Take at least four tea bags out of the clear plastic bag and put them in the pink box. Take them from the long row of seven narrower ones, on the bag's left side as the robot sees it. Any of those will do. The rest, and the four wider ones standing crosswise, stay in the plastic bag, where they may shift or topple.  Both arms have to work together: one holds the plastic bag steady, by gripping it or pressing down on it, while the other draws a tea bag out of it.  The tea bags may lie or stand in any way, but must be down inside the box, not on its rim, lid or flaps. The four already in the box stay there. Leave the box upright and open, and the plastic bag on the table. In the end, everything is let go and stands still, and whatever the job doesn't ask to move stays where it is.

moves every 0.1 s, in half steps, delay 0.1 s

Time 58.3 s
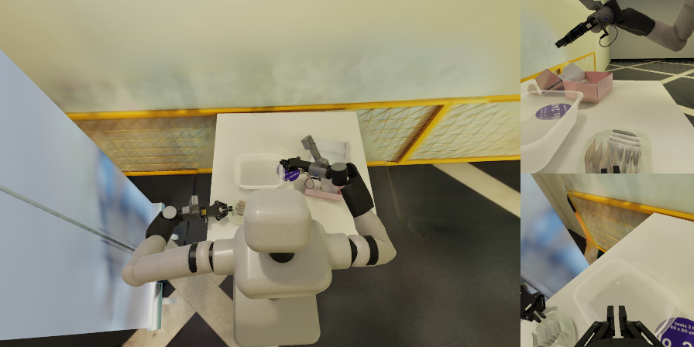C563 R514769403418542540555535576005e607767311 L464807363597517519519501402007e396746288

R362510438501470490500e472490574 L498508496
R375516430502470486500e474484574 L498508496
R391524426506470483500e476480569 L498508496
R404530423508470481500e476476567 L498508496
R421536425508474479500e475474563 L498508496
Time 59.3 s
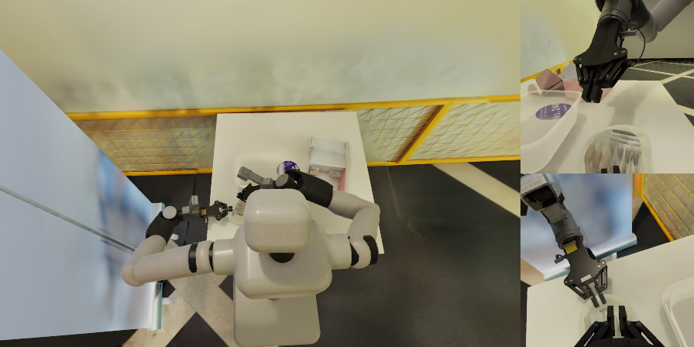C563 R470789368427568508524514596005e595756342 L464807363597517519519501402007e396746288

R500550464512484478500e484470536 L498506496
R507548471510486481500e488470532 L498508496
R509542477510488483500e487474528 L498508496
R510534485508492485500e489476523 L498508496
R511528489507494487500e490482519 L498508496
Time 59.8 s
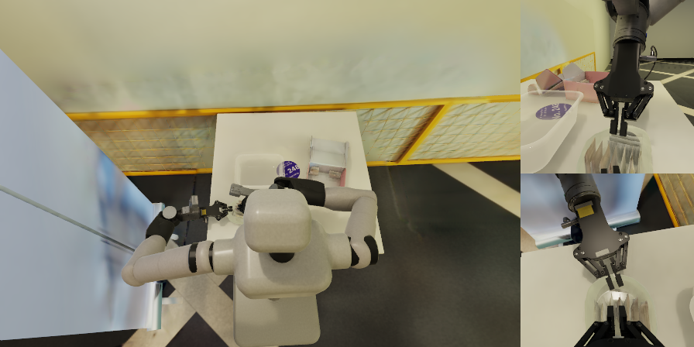C563 R471799361437577507516504599005e592750349 L464807363597517519519501402007e396746288

R509520493507494489500e493486513 L498506496
R505512495503496494500e495492509 L498506496
R502504498e498496504 L498508496
L498508496
L498508496
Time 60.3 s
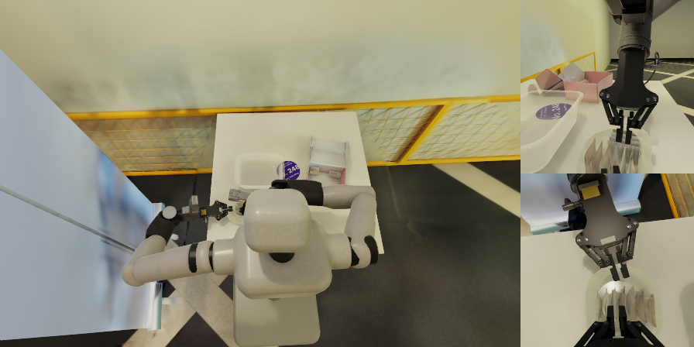C563 R472803360441581507513500599005e591747352 L464807363597517519519501402007e396746288

L498508496
L498506496
L500506496
L500508496
L498508496
L498508496
R498502500 L498508496
R496504500 L498508496
R494506503 L498508496
R494508503 L500506496
R494508501e493484513 L500506496
R496508500e494482515 L498508496
R497506506 L498508496
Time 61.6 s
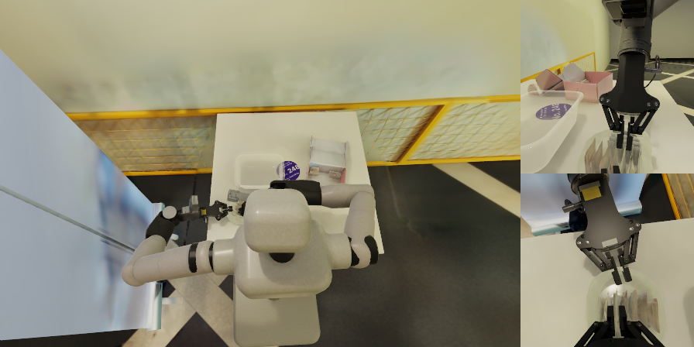C563 R471805360441581507513500599005e590746353 L464807363597517519519501402007e396746288

R498504504 L498508496
R498506500 L498508496
R498508500 L498508496
R498510500 L498508496
R498510500e495490509 L498506496
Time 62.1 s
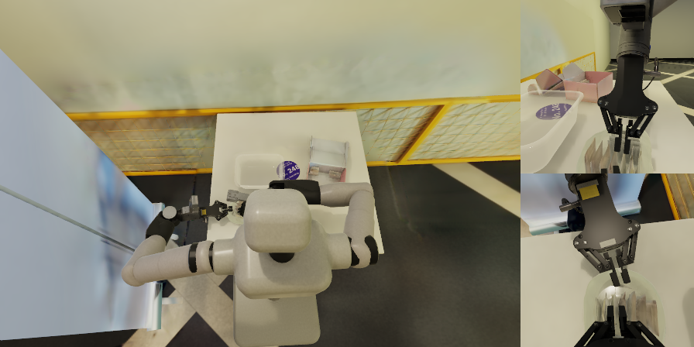C563 R470806360441581508513500599005e589745354 L464807363597517519519501402007e396746288

R498510500e495488509 L498506496
R498506504 L498508496
R500508502 L498508496
R498510502 L498508496
R500500500 L498508496
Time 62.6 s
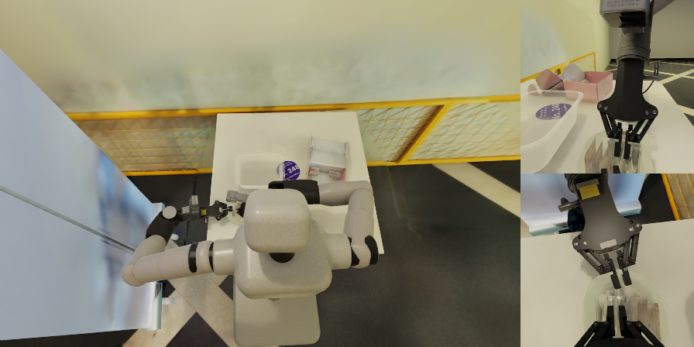C563 R469807360441580508513500599005e588744355 L464807363597517519519501402007e396746288

R500500500 L498506496
L498506496
L498508496
L498508496
L498506496
R500498502 L498506496
R500496500 L500508496
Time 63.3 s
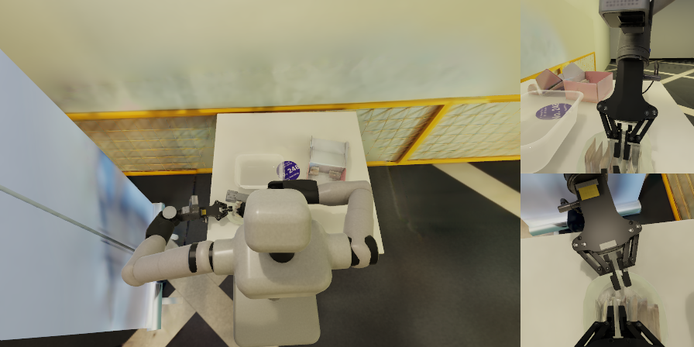C563 R469807360442581507513500599005e588744355 L464807363597517519519501402007e396746288

R500494500 L500508496
R500494502 L498506496
R500496502 L498506496
L498508496
L500508496
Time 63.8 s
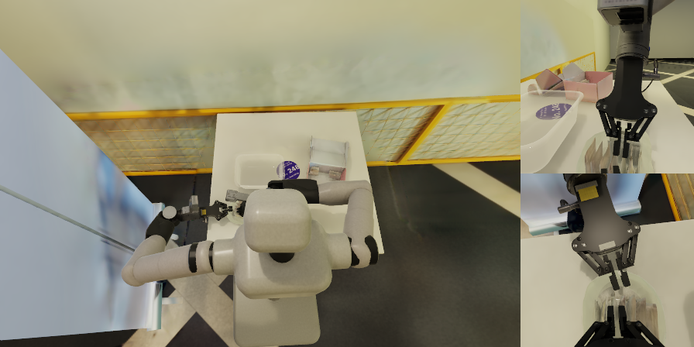C563 R469806360442581507513500599005e588744355 L464807363597517519519501402007e396746288

L498506496
L498506496
L500508496
L500508496
L498506496
R500502500 L498506496
L500508496
R500504500 L500508496
R500506500 L498506496
R500506500 L498506496
R500506498 L500508496
R500508498 L500508496
R500508498 L498506496
R500510498 L498506496
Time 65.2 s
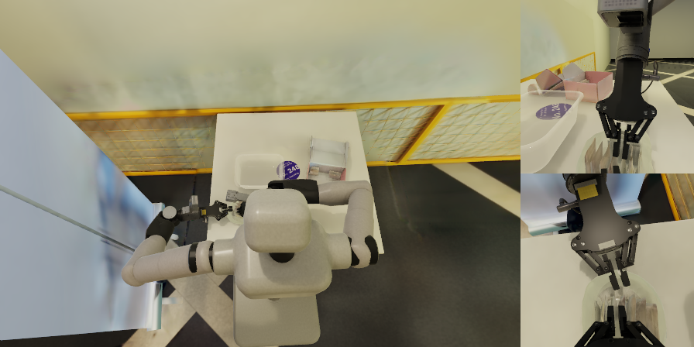C563 R469807361441581508513500599005e588744355 L464807363597517519519501402007e396746288

R498512498 L500508496
R500500500 L500508496
R500500500 L498506496
L498508496
L500508496
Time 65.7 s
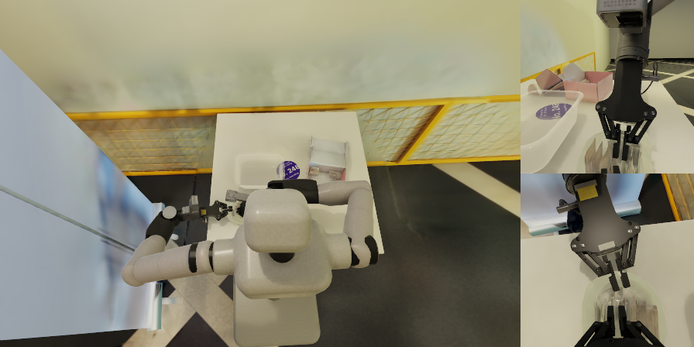C563 R469807361441581507513500599005e587744355 L464807363597517519519501402007e396746288

L498506496
L498506496
R500500500e502500500 L500508496
R502496498e502500500 L500508496
R502494498e502500500 L498508496
R500494498e502500500 L498506496
L500506496
L500508496
